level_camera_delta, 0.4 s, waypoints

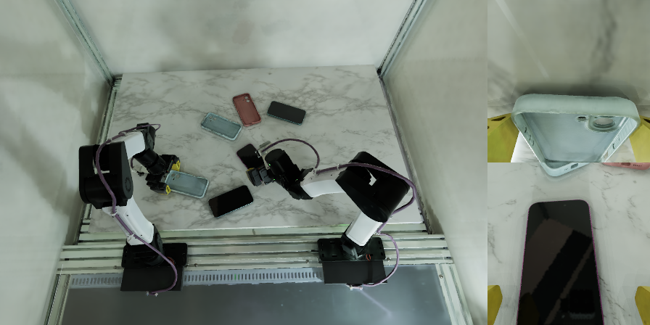R 47 942 476, -41 65 64, 84 0 54, 93. L -275 971 433, 30 95 -9, 26 1 97, 75. Camera 985, -2 89 46, 100 2 0

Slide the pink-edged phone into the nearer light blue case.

R488509503501495503501 L500500499499499500494
